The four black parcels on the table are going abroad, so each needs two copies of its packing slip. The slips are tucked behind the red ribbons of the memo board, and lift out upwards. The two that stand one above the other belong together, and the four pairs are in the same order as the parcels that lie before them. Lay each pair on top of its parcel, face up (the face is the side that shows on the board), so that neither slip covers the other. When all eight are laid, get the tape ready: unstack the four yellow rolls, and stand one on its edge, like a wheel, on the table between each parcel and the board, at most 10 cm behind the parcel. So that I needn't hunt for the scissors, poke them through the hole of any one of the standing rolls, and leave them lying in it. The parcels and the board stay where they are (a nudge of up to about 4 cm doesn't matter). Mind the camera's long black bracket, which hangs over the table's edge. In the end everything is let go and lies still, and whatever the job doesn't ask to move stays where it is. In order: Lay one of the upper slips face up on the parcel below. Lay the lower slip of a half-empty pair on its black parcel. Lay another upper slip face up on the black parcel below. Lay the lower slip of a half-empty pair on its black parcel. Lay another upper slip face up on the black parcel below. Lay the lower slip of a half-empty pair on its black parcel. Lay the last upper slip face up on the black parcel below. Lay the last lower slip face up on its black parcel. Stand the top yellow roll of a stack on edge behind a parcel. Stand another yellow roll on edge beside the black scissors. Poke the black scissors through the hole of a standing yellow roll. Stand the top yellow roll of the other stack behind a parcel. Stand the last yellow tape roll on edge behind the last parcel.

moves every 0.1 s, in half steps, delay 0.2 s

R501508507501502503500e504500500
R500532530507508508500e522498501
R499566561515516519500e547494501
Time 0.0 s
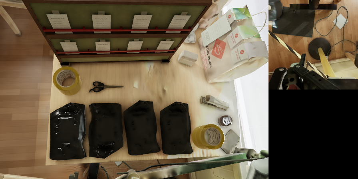C573 R551607124483598504513498599088e445530139

R495604602524530531500e577494501
R488636637530540546500e609494500
R476658662534552559500e636500496
R461666681535560574500e655510491
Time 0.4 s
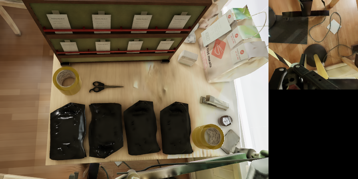C573 R549618137472595516523490597088e453530139

R448662697536568585500e669522482
R435644708534572596500e674536473
R425620714531574606500e673550466
R423588713528572613500e665562460
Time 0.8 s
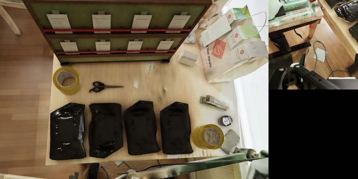C573 R539643167447571546557490582088e474532137

R428556704525570618500e654574451
R440526690522564619500e639582445
R454500673520558618500e622586443
R468482651518550614500e606586443
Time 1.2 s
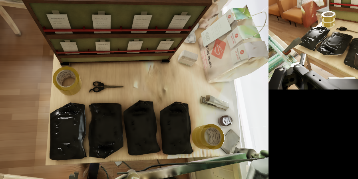C573 R526655200439527574579523557088e497541132

R482472626516540604500e588582447
R493468601515532590500e568574450
R501468573511524572500e550560459
R507472547508518552500e530540466
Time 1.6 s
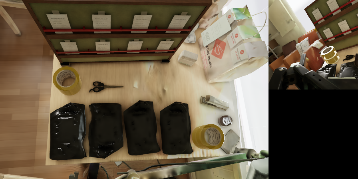C573 R520654219450493586570556545088e511552127

R510478524503512531500e511520476
R510482510502508517500
R509484505500506509500
R507486504499504506500
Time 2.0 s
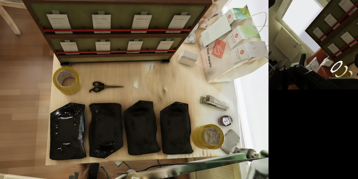C573 R519652227460477589557569543088e517559123

R504486505499504506500
R504486505499504506500
R503490504499504506500
R500494500
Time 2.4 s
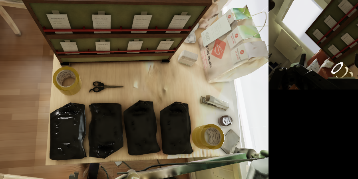C573 R520650227462476589556570543088e517559122

hold
hold
hold
hold
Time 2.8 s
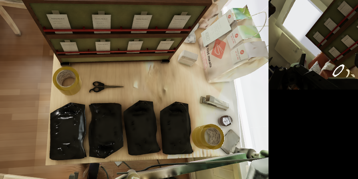C573 R521649227464475590555572542088e517559122

hold
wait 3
R500500509497498501500e501500507
R498502538497496510500e513512514
R493502580497494523500e532532524
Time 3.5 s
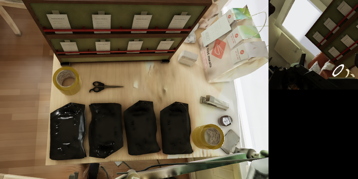C573 R521650227464476590555572542088e517559122

R481504631497490539500e554560538
R465504681496486557500e577594555
R450504723498484574500e597632568
R436500749498484592500e606666582
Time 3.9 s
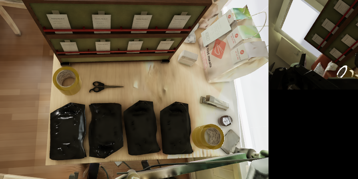C573 R518648241465476590542582538088e520562127

R419494763496482609500e602694596
R402488761492480623500e590714608
R389484751488480635500e570726618
R381484733484478644500e545732622
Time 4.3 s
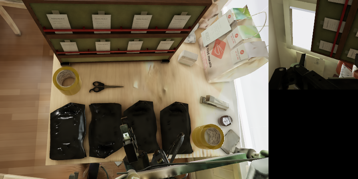C573 R503644279469467589493594532088e529577142

R373490709477476647500e519730624
R373496684474474645500e495722618
R380506655472474640500e477710606
R392516628471476630500e464692592
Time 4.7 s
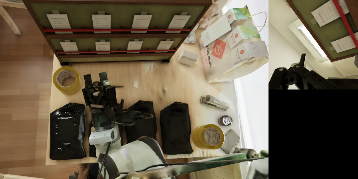C573 R479638310480462591428569513088e533599160

R410526599473478613500e457672575
R434532576476484591500e459646555
R464538553481492565500e466614534
R493540535488498539500e477584517
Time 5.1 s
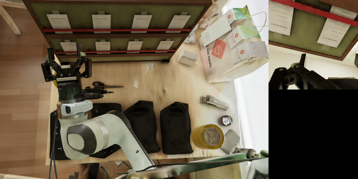C573 R459634326486466593402518492088e530617173

R508540523493502521500
R515540515496504512500
R513536514496504507500
R509534512497504505500
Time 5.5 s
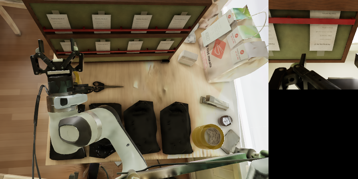C573 R457635329489468594401503489088e528624176

R508534511497504505500
R504532509497504505500
R501528507
R496520503
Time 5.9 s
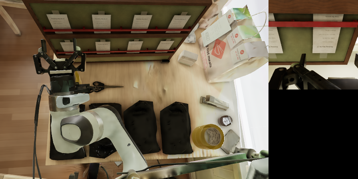C573 R459637330490469595401501490088e527626176

R495512502
R494502499
R494496499
R496494498
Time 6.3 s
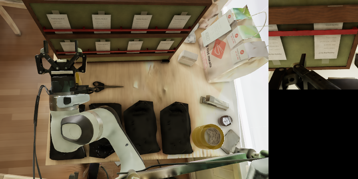C573 R459640330492470595400498491088e526630176

R501494498
R501494498
R503494499
R501496498
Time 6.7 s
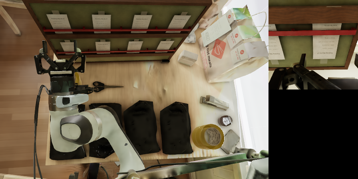C573 R458640330492470595400499491088e526630176

R501496498
R501496498
R501496498
R501496498
R501496498
R501496498
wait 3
R499498527e490488522
R496494575e467486562
R491490600e454484582
R486494588e456486574
R480502562496496503500
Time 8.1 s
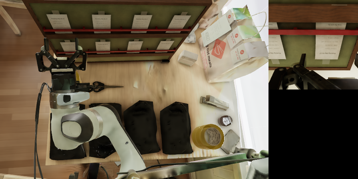C573 R460638335493468595400502493088e524629179

R486510534495494504500
R499518515493496505500
R505520507493496505500
R506520506493496505500
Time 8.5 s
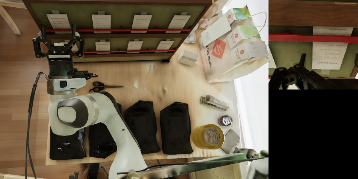C573 R457635342492467594400503493088e520628186

R504518505494496506500
R503512504
R499508502
R498504499
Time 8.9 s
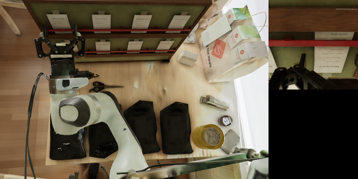C573 R458638343491469595400501491088e520628186

hold
hold
R498502499498502499460
R498502499498502499460
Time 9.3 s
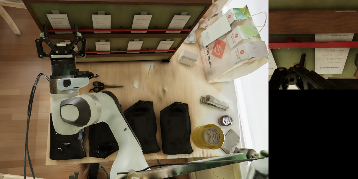C573 R458638343491469595400500491088e520628186

R498502499501502498460
R496500498501502498470
R496500498501500498484
R496498498501500498486
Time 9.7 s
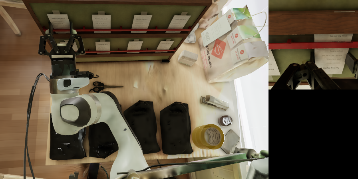C573 R458638343492470595400499491056e520628186

R496498498501500498486
R496498498501500498486
R496498498
R496498498
R496498498
R496498498
R498472492505500498490
R498444487513502498490
R499426472514502499490e520450488
R502414458514502499490e528430479
R502434458511500497490
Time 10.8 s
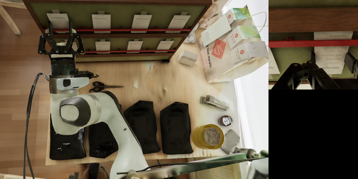C573 R458635343492467594400499491056e521626186

R503460465506498497490
R507482474
R510492482
R508494486
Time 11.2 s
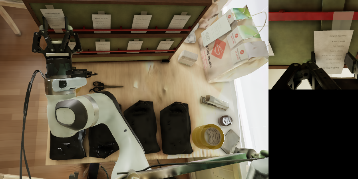C573 R457627339491464593400501490056e523621185

R507492488
R506492489
R504492493
R504494497
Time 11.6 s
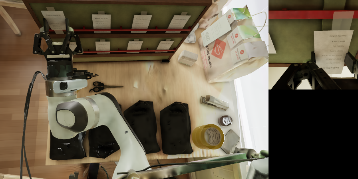C573 R458627338492463593400500491056e524620184

R501494498
hold
hold
hold
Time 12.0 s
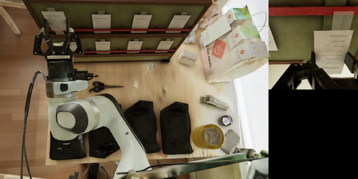C573 R458626337492463593400500491056e524619183

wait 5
Re499504502
R499500502502500496490e499504502
R498498499505500491490e500504500
R497496494508500486490e502506496
R494494490511502476490e503506495
R494492485515502467490e505508491
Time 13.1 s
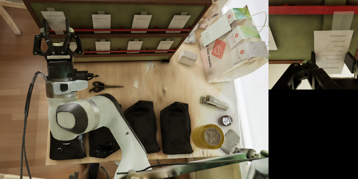C573 R458626337491463592400501491056e524619183

R494492481517502459490e507508488
R494492477520502454490e510510482
R495494472520504450490e510510481
R490498467523504444490e512512477
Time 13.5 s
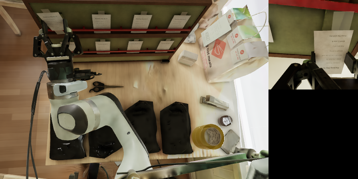C573 R457625335486458589402516492056e525619182

R488500464525504441490e513512475
R485504460527506437490e514514474
R483508459528506431490e515514472
R484512457532508429490e513516471
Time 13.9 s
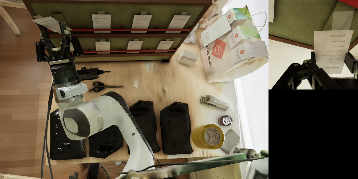C573 R456624332477452585408538496056e526619180

R485516456534510425490e514518469
R488520455537512422490e515520467
R489526453540514422490e514522466
R491532454544514419490e515524465
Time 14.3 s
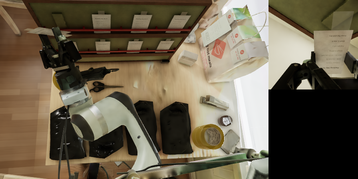C573 R453626325460450577429570509056e528619177

R493538455545516417490e515524465
R496542457548518415490e514526462
R500546457551518414490e514528462
R504548459556518414490e512530461
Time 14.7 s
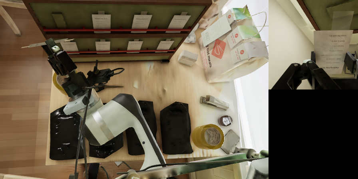C573 R451631318443454568463588529056e530620173

R509552462558518413490e513532459
R516556466560520414490e510534460
R521558470563520413490e511536458
R526558473567520414490e509538457
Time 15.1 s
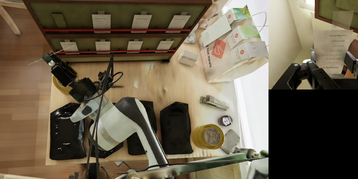C573 R451639311427466560504584554056e532620168

R530558478569518415490e508540459
R537556482571518415490e507542458
R543554487573516416490e505544457
R548550492574516417490e505546457
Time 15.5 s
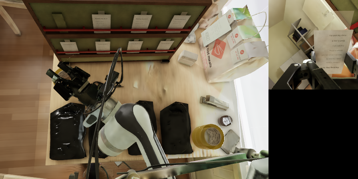C573 R454649306417484554539553575056e533620163

R552546496576514418490e503548456
R555540500575512420490e503548456
R558534502577510421490e500550457
R561528506577508421490e500550457
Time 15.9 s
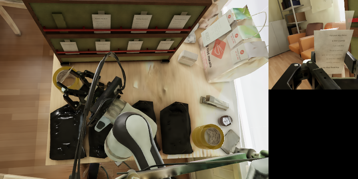C573 R461659303415504552553505585056e535621158

R562522506578508424490e500550457
R563516509577506426490e499548456
R563510509576504427490e498548458
R562504511574502426490e497548460
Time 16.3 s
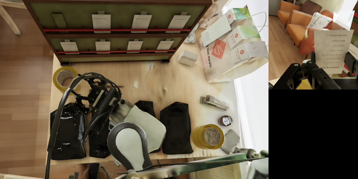C573 R469667301420522555543457580056e536623153

R562496511573500428490e497548460
R560490512569498431490e496548461
R557484513568496432490e495548463
R555480512567496436490e494548465
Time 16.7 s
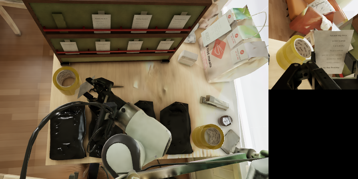C573 R478671300429536560515424563056e536624148

R551476511565494439490e494548465
R547474510562494440490e493548467
R544470510558494443490e492548468
R540466510556492446490e491546470
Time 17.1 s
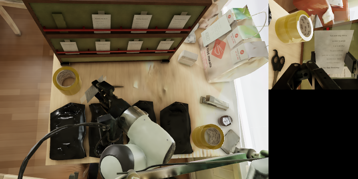C573 R486672299438544566483411543056e536625144

R535464510553492452490e490546472
R533464511550492454490e492546473
R529464509545494459490e491546475
R527462510543494462490e490546476
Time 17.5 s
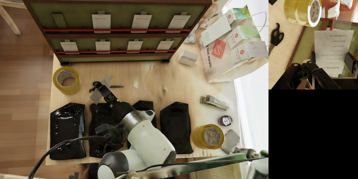C573 R491672298447547570456414525056e537625141

R522462510540494467490e489546478
R519462510538496473490e490546481
R515462510535496478490e490544481
R512464511532498483490e491544484
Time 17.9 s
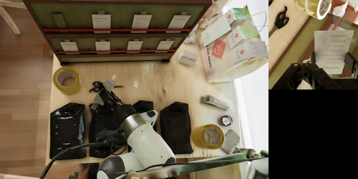C573 R494671298452549573441420514056e536626139

R509464512527498487490e491544486
R507466513524500493490e491544488
R504466514522500496490
R504466514522502498490
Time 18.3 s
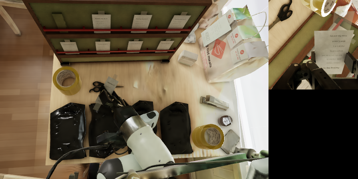C573 R496671297455549575434425508056e536626138

R504466514521502500490
R501472512517502502490
R498478508512500504490
R493484508509500505490
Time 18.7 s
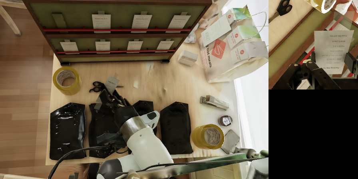C573 R497668298456545578432427504056e536628137

R493492505
R494498503
R495502502
R495502502
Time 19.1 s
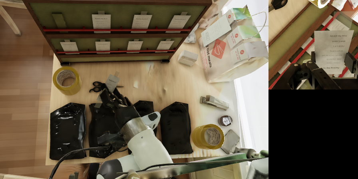C573 R497666299456541580433426501056e535631136

R496504500
R497504501
R497504501
R497504501
R497504501
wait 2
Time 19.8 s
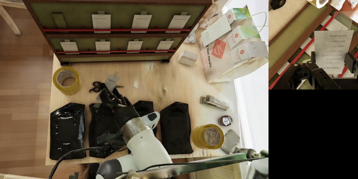C573 R496666299455541580434425501056e535632136

R503504499
R503504499
R504504500
R504504500
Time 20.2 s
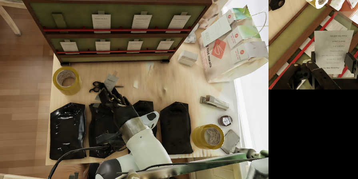C573 R496666299455541579434425501056e535633137

R504502500
R504502500
R504502500
R504502500
R490508497495498497490e503486506
R447526489487488491490e507476517
R387554473477478479490e510458535
R331584452466466466490e512436557
R299612421458460452490e515412574
R304632392454460439490e511388588
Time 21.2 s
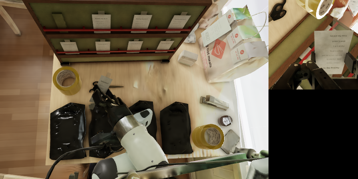C573 R483673297451550571429429502056e535631141

R336640370456464426490e506370594
R384636362465470417490e498358597
R431620367476476414490e490354595
R472594385487482418490e482356588
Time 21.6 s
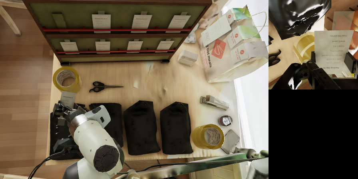C573 R452695282459578546411454499056e535622154

R499564409499486427490e477366576
R514536432506490439490e474384561
R519514456508492456490e480406541
R517500473506494472490e486430522
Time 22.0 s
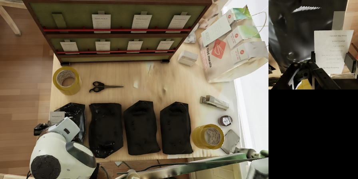C573 R446710268487591540401488495056e533610165

R515496481504494484490
R512494486505496491490
R507494488504496493490
R502494488503496495490
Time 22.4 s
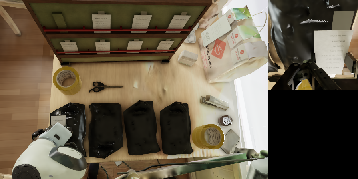C573 R448710266495591541400498493056e531604169

R501492489
R502492492
R504494497
R502496501
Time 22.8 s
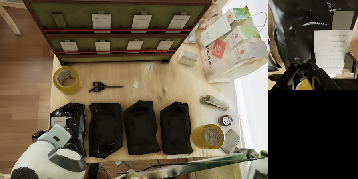C573 R448710264497591541400500492056e531602169

R498498504
R495498504
R494498503
R495500504
